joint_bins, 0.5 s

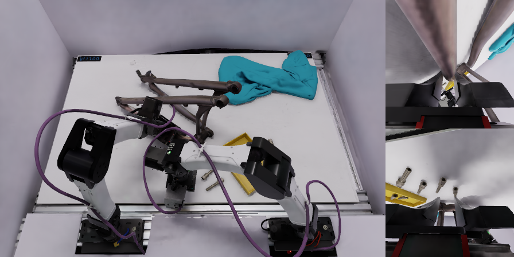R joints 70 122 95 -63 9 -101, 198 65 47, 15 -6 -99, 14 99 -4, 41. L joints -21 103 53 -11 17 -75, 334 88 29, 34 -44 -83, 66 -52 54, 28. Camera -176 24 953, 51 1 -86, 0 -100 -2

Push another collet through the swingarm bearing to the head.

129 131 129 130 128 125 123 128 128 128 128 128 128 0
